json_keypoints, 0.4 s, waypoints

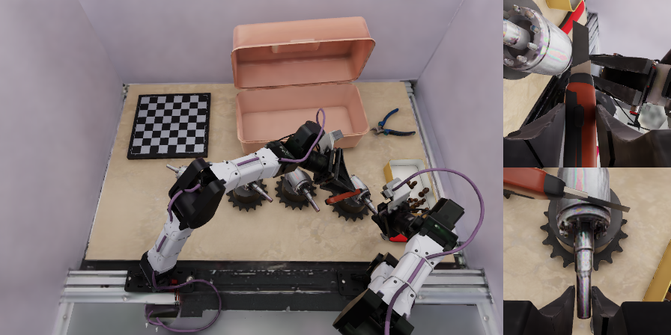R 171 -317 98, 68 38 -62, 51 -86 4, 16. L 228 -225 157, -18 -89 -42, -12 -41 91, 31. Camera -145 12 977, 47 3 -88, 2 -100 -3
{"right": {"points": [88.9, -363.1, 172.5, 161.7, -301.7, 97.2, 180.2, -332.5, 98.5]}, "left": {"points": [249.4, -118.0, 207.8, 224.8, -235.0, 180.3, 230.8, -214.3, 134.1]}}

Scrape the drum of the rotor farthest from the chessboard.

{"right": {"points": [89.0, -363.3, 172.4, 165.9, -308.8, 97.5, 176.2, -325.9, 98.2]}, "left": {"points": [218.7, -129.9, 216.3, 189.7, -239.0, 174.3, 192.7, -231.0, 156.2]}}
